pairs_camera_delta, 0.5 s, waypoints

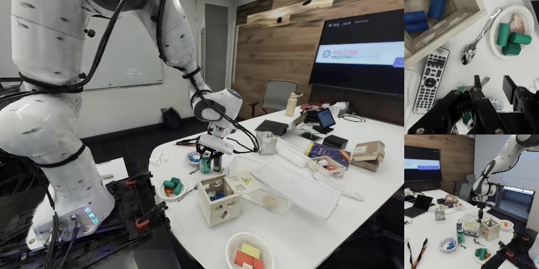R 11 118 772, -30 79 54, -93 -36 -1, 35. Camera 649, 0 -90 -44

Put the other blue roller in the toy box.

position x=-50 y=-64 z=+152 rotation rx=-1.6 ry=-16.1 rz=-21.7
